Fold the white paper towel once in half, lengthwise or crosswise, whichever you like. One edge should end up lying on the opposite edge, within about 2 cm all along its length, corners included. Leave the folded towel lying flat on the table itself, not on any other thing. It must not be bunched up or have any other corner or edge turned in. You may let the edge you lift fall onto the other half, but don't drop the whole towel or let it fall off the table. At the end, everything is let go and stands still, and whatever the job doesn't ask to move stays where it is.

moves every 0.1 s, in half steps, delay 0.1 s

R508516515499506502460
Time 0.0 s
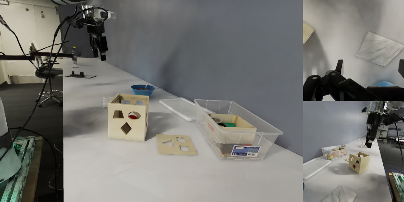C518 R444521454505599515440490580088e361445354

R518534531496512502460
R526554547495520503460
R532570558492524503465
R538574560490526505474
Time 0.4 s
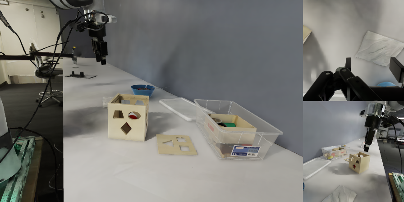C518 R445526457504599515445490583060e364445357

R541576560490526505485
R542576558490526505494
R542576555490526505500
R539578550490528502500
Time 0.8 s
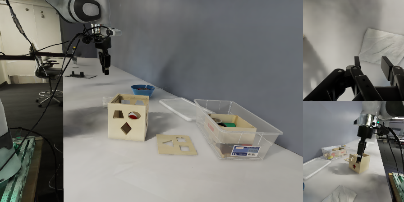C518 R448539464503599510455492589040e374443366

R536582547490528502500
R533582545492528503500
R528580541492526503500
R526570534493522505500
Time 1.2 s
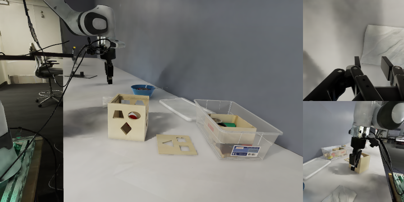C518 R451552469502600505467496594040e384443375

R523560528495520503500
R521548524496516502500
R518536522494514500500
R515526519496512499500
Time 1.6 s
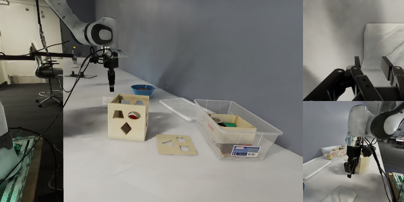C518 R453562472500600502475498597040e392445380

R515520516497510500500
R514516515498510499500
R514514512498508499500
R514514512498508499500
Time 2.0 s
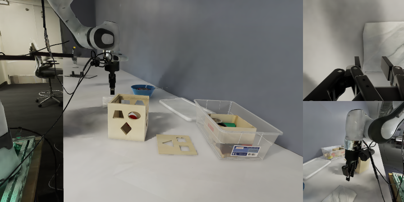C518 R454566473500600501479499598040e396446383

R512516511497508500500
R512512511497506500500
R512506511
R511500509
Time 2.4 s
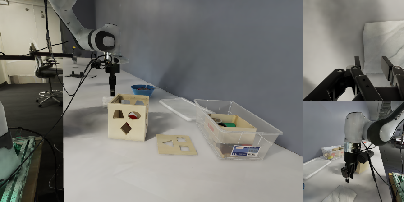C518 R454569474499600500481499598040e398447384

R512496508
R510496506
R509496505
R505498504
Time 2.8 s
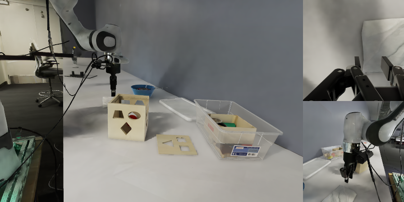C518 R455569475500600500482500598040e399447385

hold
hold
R498500496
R497500495
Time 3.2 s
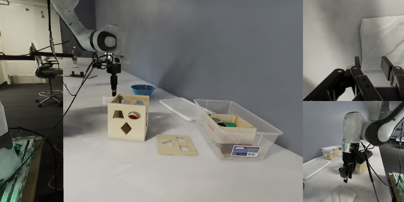C518 R456569475500600500483500599040e399448385

R498500496
R498498496
hold
hold
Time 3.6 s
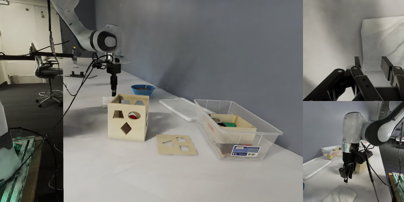C518 R455569475499600500483500599040e400448385

hold
R498516499
R498534499
R497552500
R499562502
R499562504
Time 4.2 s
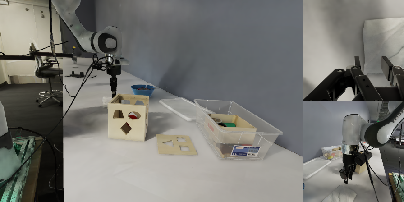C518 R455572474499600498482502598040e401448386

R497554503
R499544502
R499534502
R500530500504500495500
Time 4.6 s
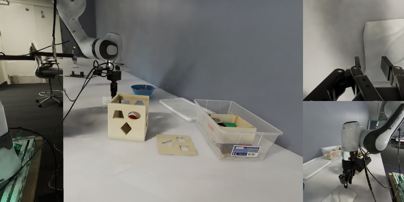C518 R455579475498600498482502598040e405450389

R500528500504500495500
R500528500
R498528499
R498524499
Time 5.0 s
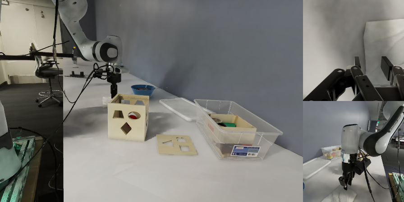C518 R455582475499600498482502598040e406451390

R498518499
R501514498
R501510498
R501508498
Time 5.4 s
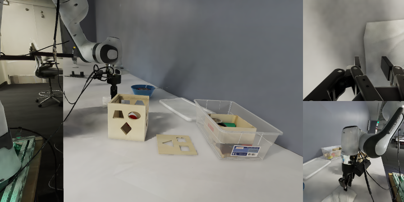C518 R455583475499600498482502598040e407452390

R498508499
R496506499
R496502499
hold
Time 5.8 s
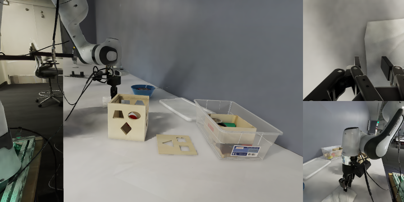C518 R455585475500600500482500598040e407452390

R501496498
R501494498
R501494498
R501494498
R501494498
R501496498
hold
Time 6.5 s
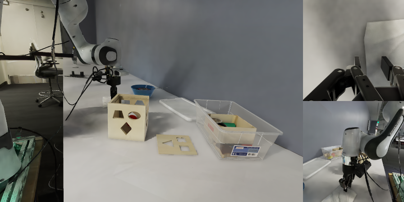C518 R455585475500600500482500598040e407452390

hold
hold
hold
R497502497500500500461
R497502497500500500461
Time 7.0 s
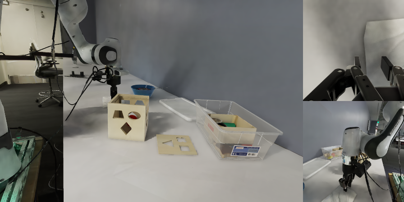C518 R455584475500600500482500598038e407452390

R498504499500500500464
R498504499500500500474
R500502500500500500483
R500502500500500500492
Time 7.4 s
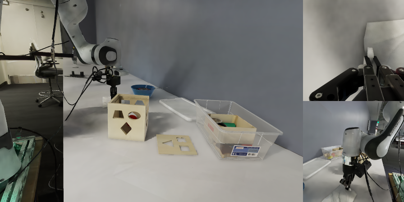C518 R455585475500600500482500598008e407452390

R502502501500500500492
R502502501500500500492
R500482503
R499464504501500498492
R495432517498500496492
R489408530494498495492
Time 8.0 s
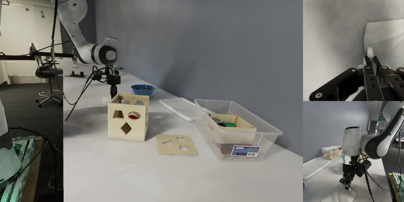C518 R455583475501600500482500598008e406451390

R482394554487498494492
R478390571484496494492
R477412586481496494492
R479438596480496496492
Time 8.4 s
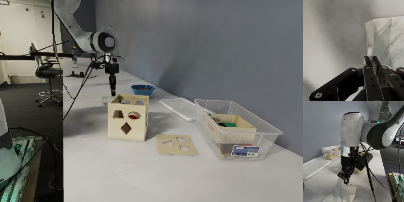C518 R453568481506600495481506598008e401449389

R484464590480498498492
R486500600480500501492
R490524606477500501492
R492536597480500504492
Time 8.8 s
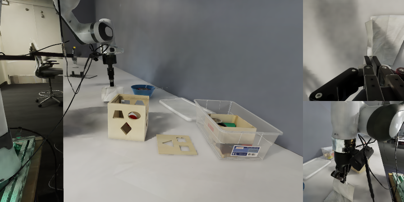C518 R449560491511598486479516597008e402452395

R492552597479502503492
R493562593479502503492
R496556577482502503492
R496556574485502502492
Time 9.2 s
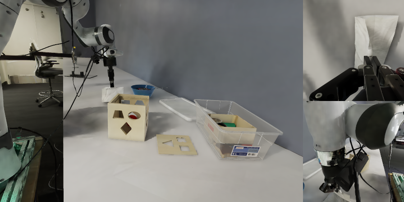C518 R447564502513596477479526594008e408461407

R498550565486502504492
R498542560487502502492
R499532547492502503492
R500530543492502503492
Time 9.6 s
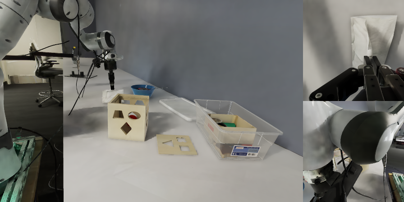C518 R446570509513595471479531593008e410470416

R499526537493500505492
R499524534493500505492
R498526533496500505492
R498524530496500505492
